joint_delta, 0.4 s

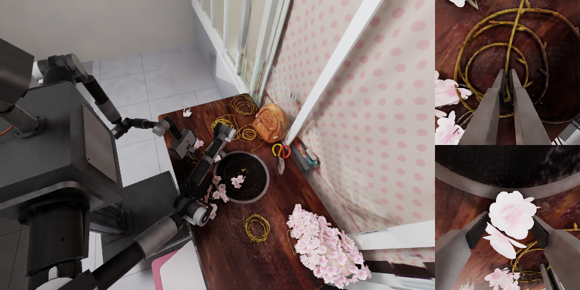R joints 150 -110 -123 -38 22 98 94, 510 28 16, -3 3 -100, -84 -54 1, 47. L joints -92 -95 145 -114 2 99 -2, 383 80 20, 21 -28 -94, -79 -61 0, 5. Camera 315 -433 971, 21 48 -85, 92 -40 0

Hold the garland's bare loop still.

R498505476485520509515489 L500500498500500500501495
